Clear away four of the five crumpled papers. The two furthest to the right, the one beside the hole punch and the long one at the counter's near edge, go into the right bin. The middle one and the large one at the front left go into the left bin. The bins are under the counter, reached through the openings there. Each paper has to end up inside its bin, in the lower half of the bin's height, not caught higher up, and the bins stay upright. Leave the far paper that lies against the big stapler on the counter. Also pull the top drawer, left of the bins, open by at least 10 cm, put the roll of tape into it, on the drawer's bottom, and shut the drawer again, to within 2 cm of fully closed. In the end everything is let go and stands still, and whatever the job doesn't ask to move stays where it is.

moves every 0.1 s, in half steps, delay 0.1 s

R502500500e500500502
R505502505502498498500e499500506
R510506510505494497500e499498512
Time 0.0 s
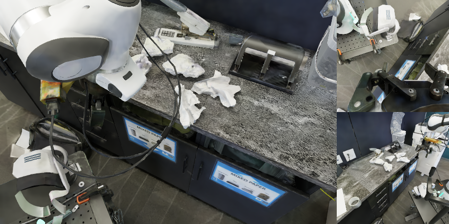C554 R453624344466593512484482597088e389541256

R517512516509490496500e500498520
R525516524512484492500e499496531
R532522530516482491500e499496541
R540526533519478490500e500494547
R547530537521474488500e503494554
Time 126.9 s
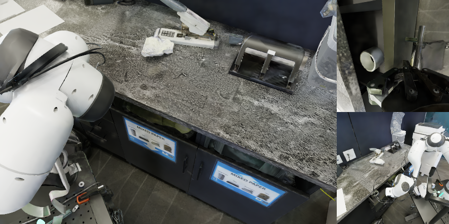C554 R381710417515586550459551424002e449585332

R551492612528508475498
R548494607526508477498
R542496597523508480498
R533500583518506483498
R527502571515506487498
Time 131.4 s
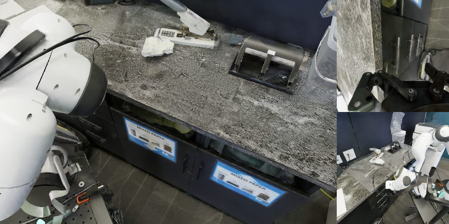C554 R392694420523581553462558428088e449571323

R495504503
R493504503
R493504503
R493504503
R495504503
R495504503
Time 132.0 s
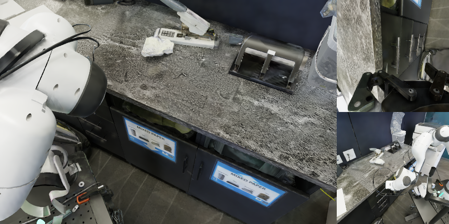C554 R391694419523581553461558428088e449571324

R497504503
R497504503
R499504504
R499504504
R501502504
R501500504
R501500504
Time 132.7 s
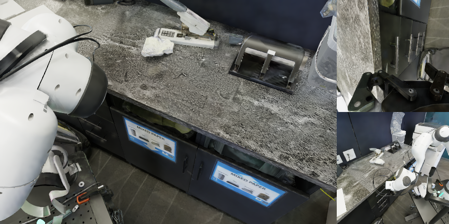C554 R391694419523582553460557428088e449572324

hold
hold
hold
hold
hold
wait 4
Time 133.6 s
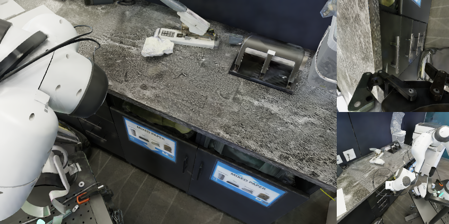C554 R391694420523582553460558428088e449572324

hold
hold
hold
hold
hold
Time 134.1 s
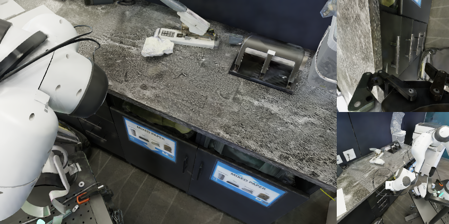C554 R391694420523582553461558429088e449572324

done
